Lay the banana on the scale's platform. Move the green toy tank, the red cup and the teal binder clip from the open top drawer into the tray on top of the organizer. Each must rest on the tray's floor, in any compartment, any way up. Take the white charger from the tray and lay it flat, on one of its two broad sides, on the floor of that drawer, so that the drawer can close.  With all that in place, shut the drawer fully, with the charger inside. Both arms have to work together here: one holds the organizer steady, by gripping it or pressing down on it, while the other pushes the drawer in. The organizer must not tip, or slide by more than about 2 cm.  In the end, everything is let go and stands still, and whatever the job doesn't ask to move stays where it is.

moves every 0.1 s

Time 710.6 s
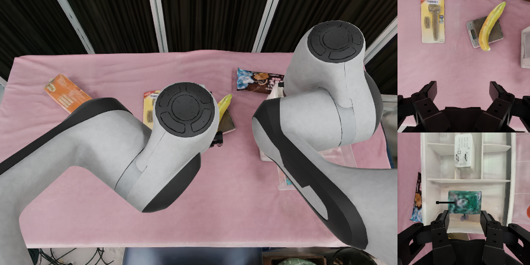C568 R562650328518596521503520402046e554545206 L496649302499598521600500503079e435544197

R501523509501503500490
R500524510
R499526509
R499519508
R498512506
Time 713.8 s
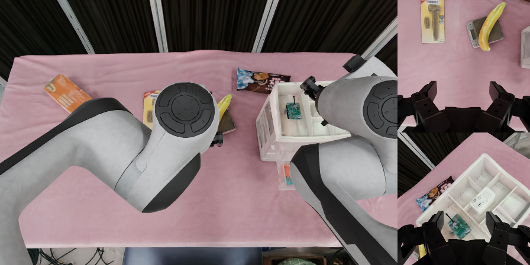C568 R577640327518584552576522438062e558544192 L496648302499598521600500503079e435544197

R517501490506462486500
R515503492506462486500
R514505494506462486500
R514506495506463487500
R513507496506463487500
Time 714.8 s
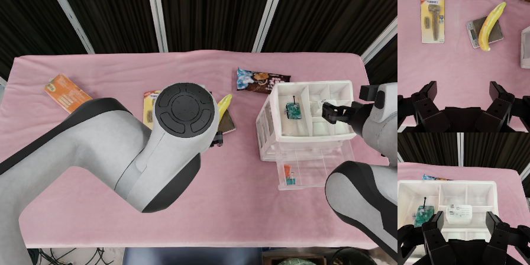C568 R589643325499574567600499503062e579548188 L496648302499598521600500503079e435544197

R492503498500495501500
R493504498499496501500
R495504498499497501500
R496503499
R498502499
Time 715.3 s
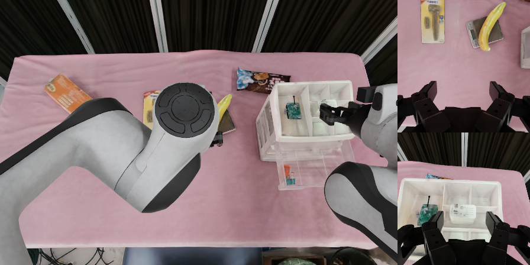C568 R587644325497574567600499506062e581549187 L496648302499598521600500503079e435544197

hold
hold
hold
hold
hold
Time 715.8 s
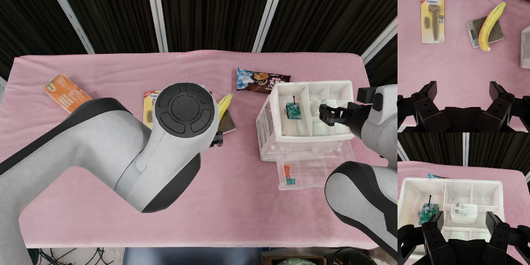C568 R587644325495574567600500507062e582549187 L496648302499598521600500503079e435544197

hold
hold
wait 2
R500507506500503500500
R499515511501505500500
R499522515501505499500
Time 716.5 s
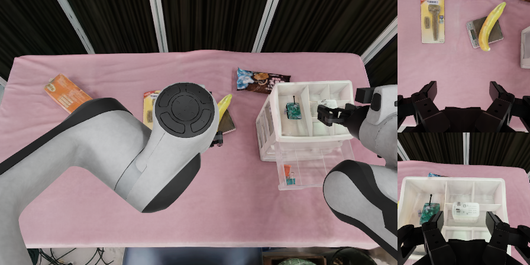C568 R586646325495575566600502505062e582549189 L496648302499598521600500503079e435544197

R501526519501504498500
R503518516501503497500
R506508513502503496500
R508499510503502496500
R509496507503502496500
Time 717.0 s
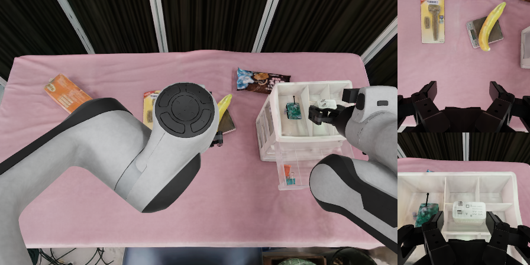C568 R585653328496576565600503504062e581549198 L496648302499598521600500503079e435544197

R508496506503502497500
R507495505503502497500
R505498504502501497460
R502500502501501498460
R501501501500501499460
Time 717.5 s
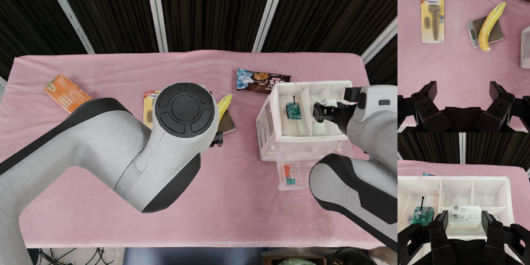C568 R587652329498574567600500503048e579548199 L496648302499598521600500503079e435544197

R500501500500501500460
R500499496499501501460
R500497492499501501460
R500486492499501501460
R499478491
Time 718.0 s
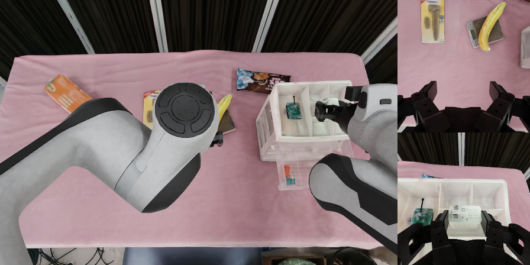C568 R587649330500574568600498503047e578548197 L496648302499598521600500503079e435544197

R499472487495500502490
R499468484492500502490
R501470478485500502490
R504472473479501502490
R505477474479501501490
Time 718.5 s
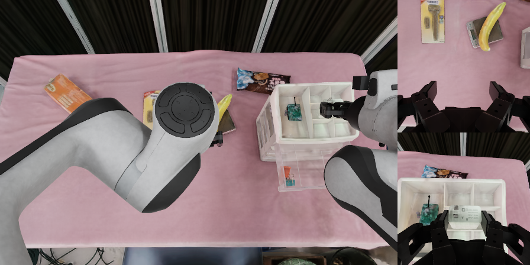C568 R586643325498583555600499504047e577547188 L496648302499598521600500503079e435544197

R506480476481501500490
R506485482487502499490
R505490487492502499490
R505493490496502499490
R505495491497502499490
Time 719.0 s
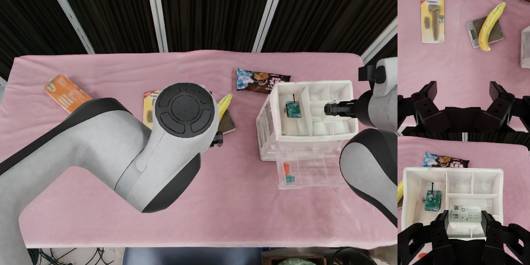C568 R587640322497589545600501504047e577548184 L496648302499598521600500503079e435544197

R505494492498502499490
R505494492498502499490
R504494493
R503494495
R501496497
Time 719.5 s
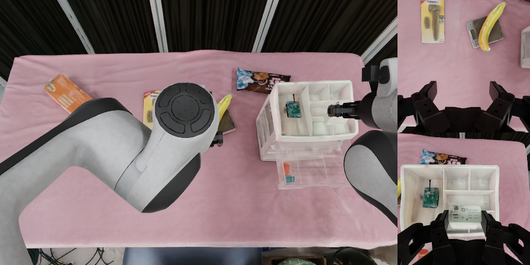C568 R588639320499590543600500503047e577548183 L496648302499598521600500503079e435544197

R500498499
hold
R499502501
R499502501
R499502501
R499502501
R499502501
R499502501
R499502501
R499502501
R499502501
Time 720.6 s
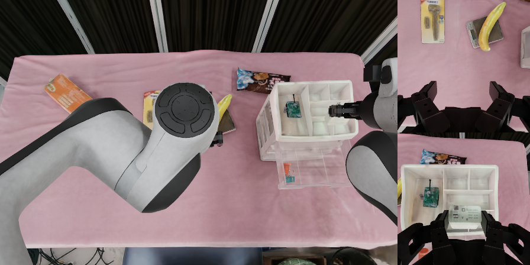C568 R588638319499590543600500503047e577548182 L496648302499598521600500503079e435544197

hold
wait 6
R501504494494500500490
R502508487487500500490
R503515477476500500490
R505517472469500499490
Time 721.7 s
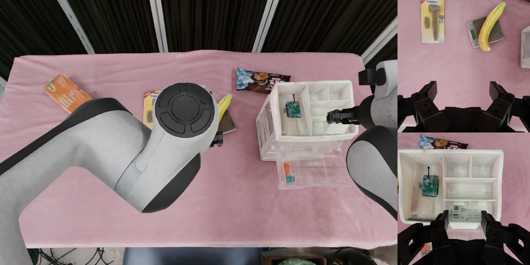C568 R588642314499595530600501502047e576547184 L496648302499598521600500503079e435544197

R506518471465500498490
R507519471462499498490
R508520471461498498490
R510520471460498497490
R511519475463498497490
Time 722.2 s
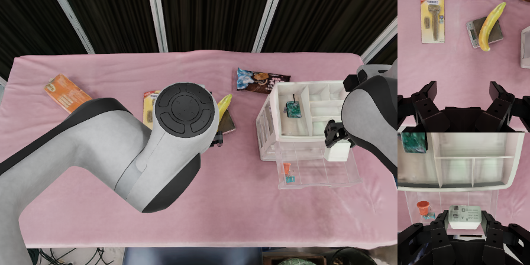C568 R588650301498599486600502501047e568546199 L496648302499598521600500503079e435544197

R510517480466497497490
R510518489476497498490
R509518495485497498490
R508520498491498500490
R506520497495498501490
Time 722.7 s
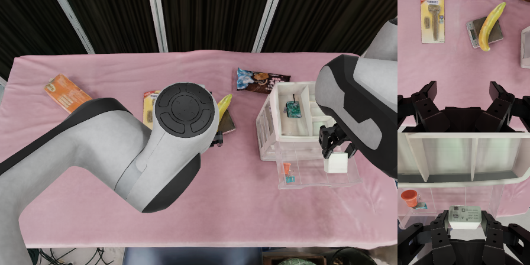C568 R589658297503593463600497501047e555548216 L496648302499598521600500503079e435544197

R505521498497498503490
R506524499499498503490
R506527500500499503490
R506530499
R505524498
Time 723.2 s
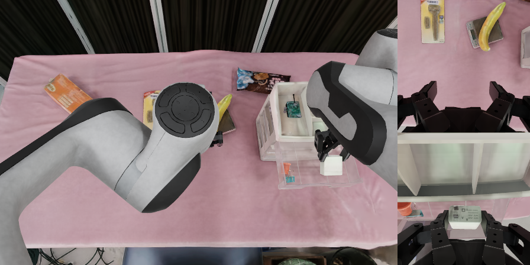C568 R590665297503592461600498501047e551550222 L496648302499598521600500503079e435544197

R504517498499498503490
R503510498500498503490
R503506499500498503490
R503504499501498503515
R502504498500498503515
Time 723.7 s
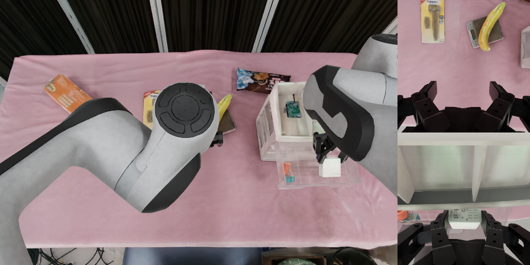C568 R590668297503592461600498502049e550550224 L496648302499598521600500503079e435544197

R502504498500499503515
R501503498500500502509
R500503498
R499502499
R498502499
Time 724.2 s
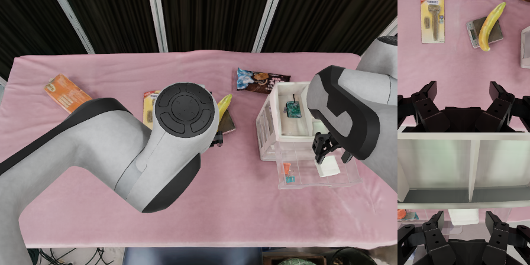C568 R591668296501592461600500503061e551550224 L496648302499598521600500503079e435544197

hold
hold
hold
hold
hold
R500488500 L509499507501506499460
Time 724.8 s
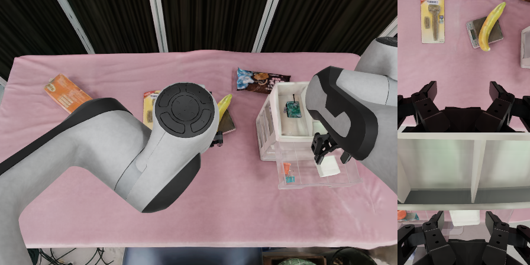C568 R590669296501592461600500503061e551550224 L496648302499598521600500503077e436544197

R500476499 L518498513503512497460
R500462499 L533496524505523495460
R500449498 L544496532506531494470
R486450494502501500500 L552497539507536493479
R472456490505501500500 L555497543507538492489
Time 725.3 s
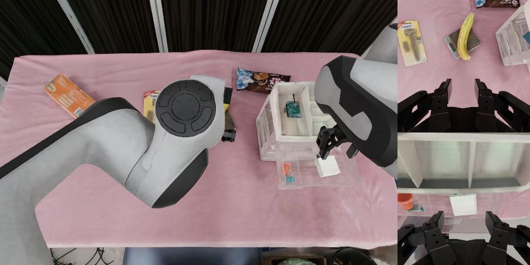C568 R590660298501593463600500503061e555548218 L508646309513595528596494474035e437545201

R450471481508501501517 L556498546507539492500
R433484472510501502517 L556498548507539492500
R421495465513501503514 L557498549508540493500
R418501464516501503505 L558498549509540493500
R424507466515501503500 L560497549509540492500
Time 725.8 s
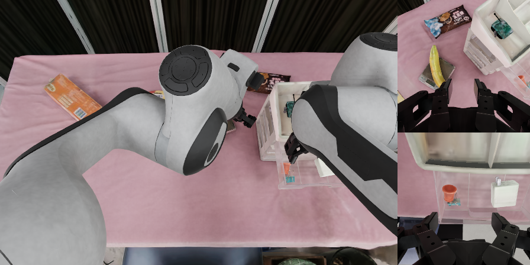C568 R566656292500597475600501503078e565545200 L526643322535590525573491432034e442548216

R432511470513501503500 L561497549509540491500
R450516477509501502500 L561496549509540491500
R465519484505501501500 L560496550508541491500
R482514491503501499500 L559496549507541491500
R492507495 L559495549507541490500
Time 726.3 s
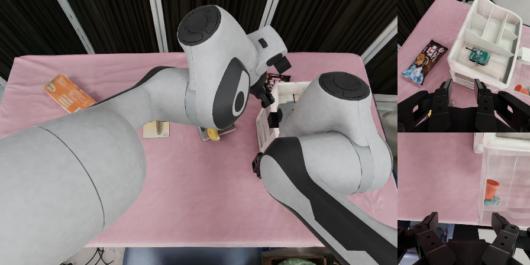C568 R550662285497598483600504503078e570545191 L545641335552584515533496406034e448557233

R497501498 L552500543506535491500
L546505537505529491500
R499498500 L536515527502520494500
R499498500 L528523519501513496500
R499498500 L521527513500508497500
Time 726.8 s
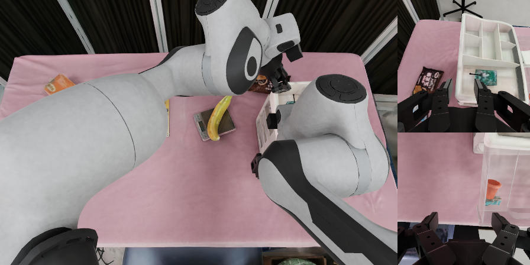C568 R549663286498599484600503502078e570545191 L559645344561579504507499400034e452569248

R499498499 L517529509500506499500
R499498499 L512520508501505499500
L509511508502504499500
L506504509502503499500
L504500509502502499500
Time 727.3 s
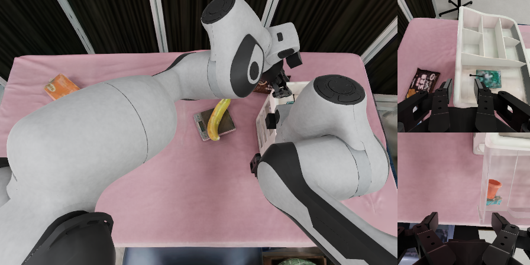C568 R549662285498599485600502502078e571546190 L561651344561579501505498400034e454574251

L504500509502502500500
L504501508502502500500
L503502507502503500500
L502503504
L501503502
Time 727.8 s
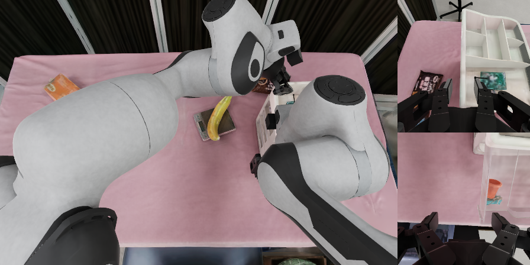C568 R549662285498599485600502502078e571546190 L562651346562579502503500400034e454575252

hold
hold
L499498498
L499498497
L498499498
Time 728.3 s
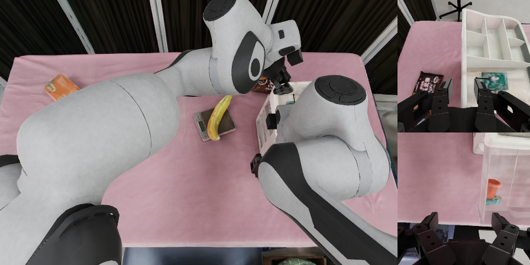C568 R549662285498599484600502502078e571546190 L563651346562579502502500400034e455576253

L498499498
L498500498
L498499499
L498499499
L498499499
L498499499
L498499499
L498499499
L498499499
L498499499
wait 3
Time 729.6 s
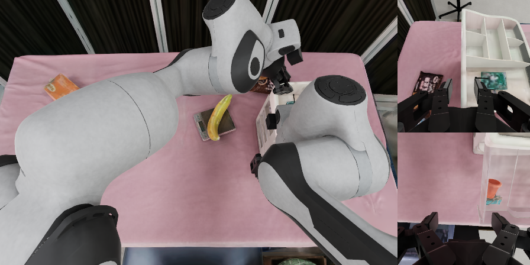C568 R549662285498599484600502502078e571546190 L562650346562579501502500400034e454576253

L499501498
L499501498
R501508500 L499501499500499500466
R501516500 L500501499500499500466
R500521501 L500500500500499500470
R499525502 L500500501500499500480
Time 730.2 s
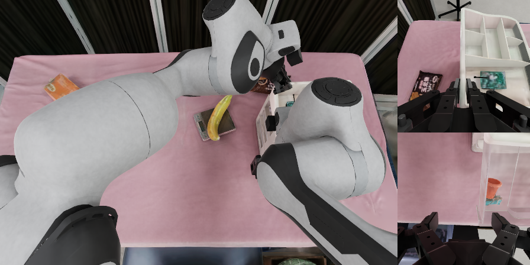C568 R550665285499599483600501502078e570545192 L562651346561579501502500400009e454575252

R498520503 L500499501500499500490
R497514503 L500500501500499500493
R496508503502500503486 L500500501500499500493
R495504503502500503486 L500500501500499500493
R496507500502500503489
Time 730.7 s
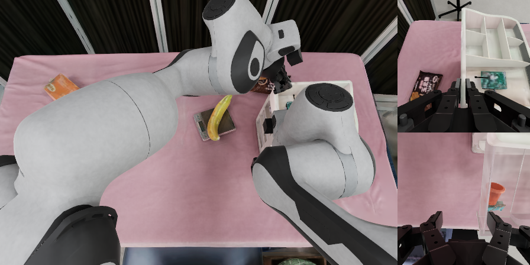C568 R550669285499599484600501502065e568545195 L562651346561579501502500400007e454575252

R497511496
R498510496
R499507496
R499504498
hold
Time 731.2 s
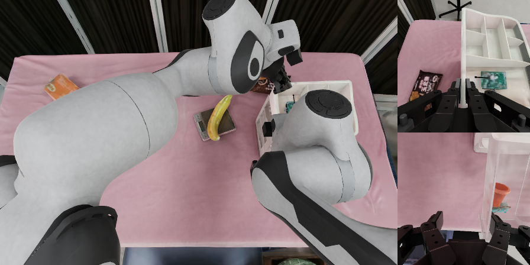C568 R549671285498599484600502503064e568545195 L562651346561579501503499400007e454575252

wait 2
R499505499
R499509499
R499513499
R499515498
R499512498
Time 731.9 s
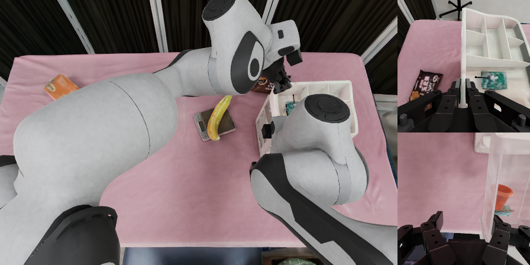C568 R549675284497599485600503502064e567545196 L562651346561579502503500400007e454575252

R499507499
R499503500
hold
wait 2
R502500500499497500500
R505500499499494500500
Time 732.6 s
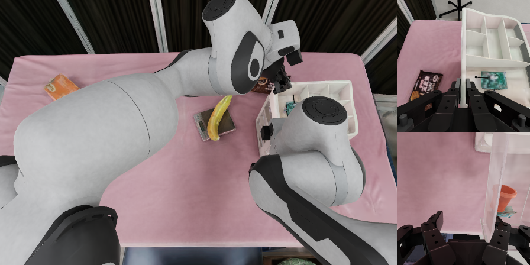C568 R549676284498599485600503504064e566545197 L562651346561579502503500400007e454575252

R509500499499491500500
R511500498499490499500
R514501498499489499500
R517501498499489498500
R519500498499490498500
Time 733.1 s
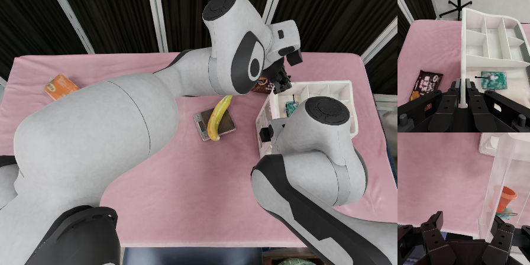C568 R551676284498599485599505515064e566545198 L562651346561579502503500400007e454575252

R519500497499491497500
R519500497499493497500
R518499497499494498500
R519499497499494498500
R520498497499494498500
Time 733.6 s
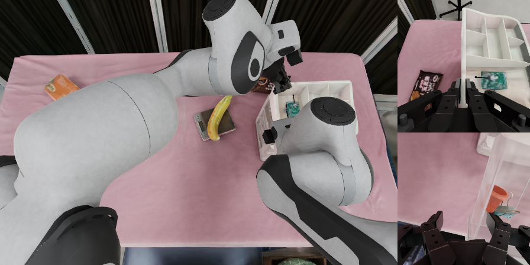C568 R554676284499599485597505523064e567545198 L562651346561579502503500400007e454575252

R520498498500494498500
R520497498500495498500
R516497498500496498500
R513496498500498498500
R510496498
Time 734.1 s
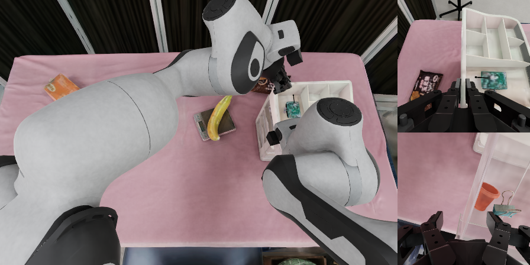C568 R558677284500599484596504528064e567545197 L562651346561579502503500400007e454575252

R509496498
R507486498500501498500
R504476498500503498500
R501472492499506498500
R498471486499510498500
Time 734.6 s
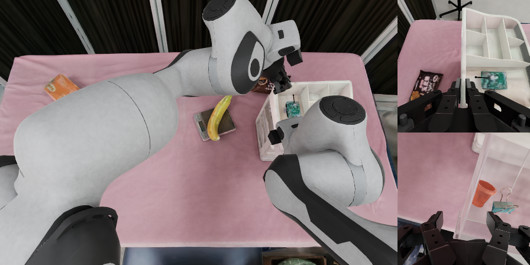C568 R558674284500599484596504526064e569545195 L562651346561579502503500400007e454575252

R499477487499509498500
R501483489500506498500
R503489491499504498500
R503493491499503498500
R503494492499503498500
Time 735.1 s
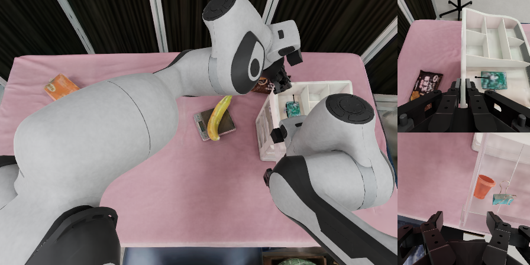C568 R557670282499599485597504522064e571546190 L562651346561579502503500400007e454575252

R503495492499503498500
R503495493499502498500
R502496495
R501497497
hold
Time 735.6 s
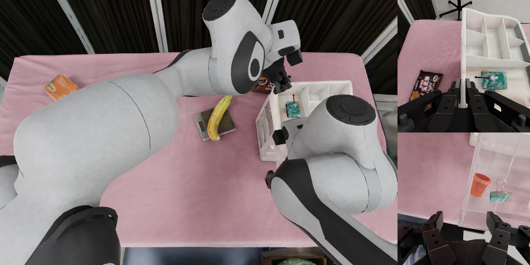C568 R558669281501599484598503520064e572546188 L562651346561579502503500400007e454575252

hold
hold
hold
hold
R500487503 L501500500500500500527
R500473506 L501500500500500500527
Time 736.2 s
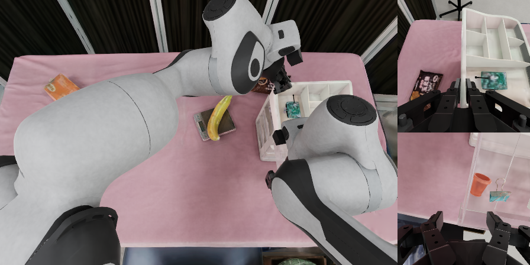C568 R558668280501599484598503520064e572546188 L562650346561579502503500400014e454575252

R501464510499506499500 L501500500500500500525
R502460514499512499500 L499504498499500500516
R503469516500523499500 L493495497499501501507
R502481516500531500500 L488483496
R501491514500536499500 L479475491498496502500
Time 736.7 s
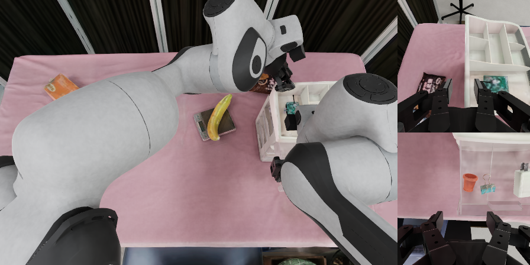C568 R559658283499599484600500498064e573546184 L563647347562578504504501400034e454574251

R502498513499539499500 L470469485496492503500
R502501513498540498500 L457476470493482506500
R503503515498540498500 L445488457490473508500
R503503517499540498479 L437498448489467510500
R503504519499540498479 L431503443490463511500
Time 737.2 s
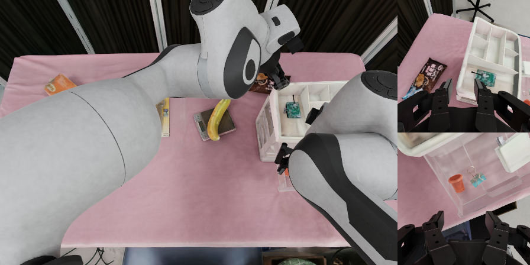C568 R560658283494598483587497450057e571546185 L552638342557581512530493405034e450563240

R503504520500541498482 L428505441490461512500
R504505521500541498492 L427505441491461512500
R504505521501541497500 L425507443491461513500
R504505522501541497500 L425509445492461513500
R504505522501541497500 L425513448492461512500
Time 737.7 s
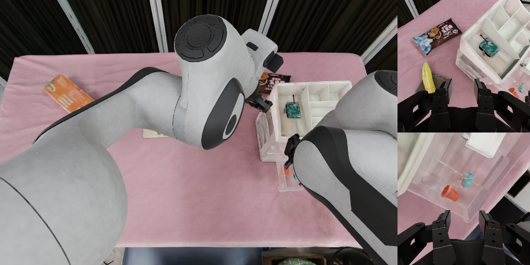C568 R562658286490598485551493414043e568545186 L532639326537590523572488432034e445550220

R504506521501541498500 L426516451492461512500
R504506520501540498500 L427519452492461511500
R504507520501540498500 L427521453491461511500
R503507518501534498500 L428522453490462512500
R502507515501528499500 L428521454490462512500
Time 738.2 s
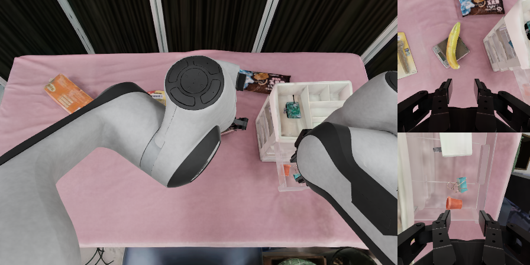C568 R563659288487599489506490401043e566545187 L512644313515596525596492475034e439545206

R501506513501518500500 L436517461492468511500
R500506512502510500500 L444514466494474509500
R500505512502505501500 L459510475496483507500
R500505512503503501500 L471508481498491506500
R500505512503502501500 L479506486498496506500
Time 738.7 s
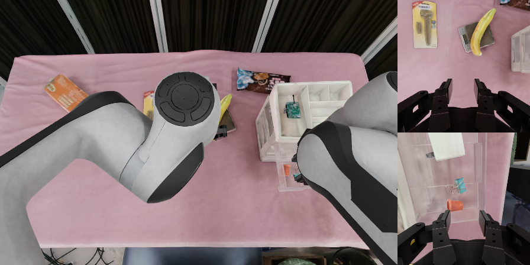C568 R563659289487599490496489401043e565545187 L500647306504597522600496501034e436544200

R500505512503502501500 L483505488499498505500
R500505510 L484505489499499505500
R500504506 L484505490499499505500
R500502504 L486504491499499504500
R500500502 L490502494
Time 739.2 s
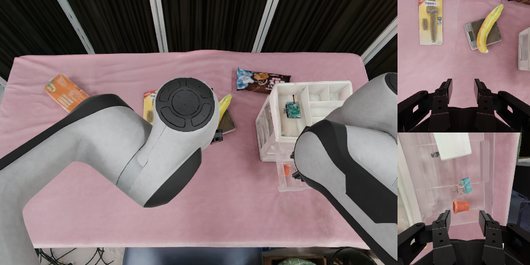C568 R563661291486599492493491401043e565544189 L496649304500598521600499503034e436544198

R501498501 L495500497
R501497501
R501497501
R500497501
R500498500 L502501501
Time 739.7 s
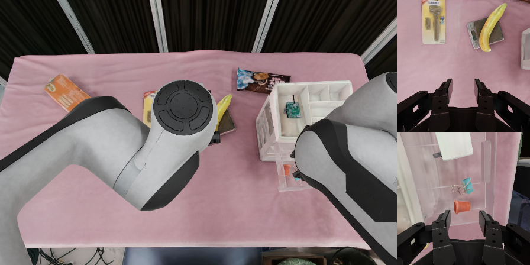C568 R564661292486599493494492401043e564544190 L495648303499598521600500503034e435544197

L501501501
L501501501
L501501501
L501501501
L501501501
L501501501
L501501501
L501501501
L501501501
L501501501
L501501501
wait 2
L501500501
L501499502
L501499502
R499508501500499500500 L501499502
R498518502500498500500 L501499502
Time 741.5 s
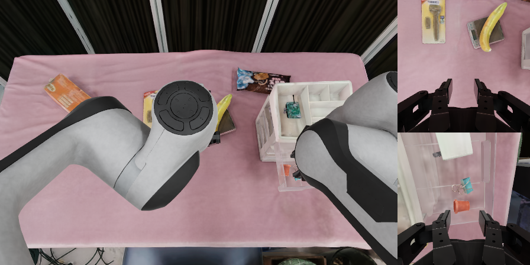C568 R563660292486599492495491401043e564544190 L495649303499598521600500503034e435544197

R497528502 L501499501
R496537502
R497541503
R497541504
R497531505
